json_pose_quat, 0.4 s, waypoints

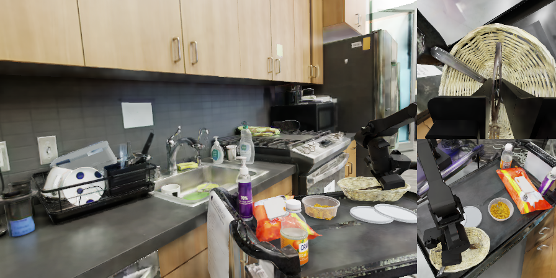R 468 -284 50, 7 -39 -92, -79 54 -29, 9. Camera -124 644 380, 92 -37 -12, -38 -92 -6
{"arm": {"position": [0.468, -0.284, 0.050], "rotation": [0.057, 0.440, -0.875, 0.193], "gripper": 0.009}}

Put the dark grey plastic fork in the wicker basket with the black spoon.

{"arm": {"position": [0.468, -0.284, 0.051], "gripper": 0.036}}
